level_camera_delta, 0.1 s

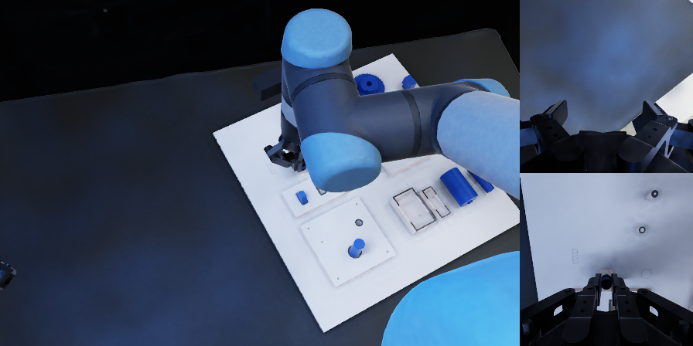R 68 699 362, 2 100 0, 89 -2 46, 12. L -276 443 130, 1 100 -1, 86 -1 -51, 85. Camera 748, 0 90 44, 100 0 0

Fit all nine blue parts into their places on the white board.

R500504499500500500488
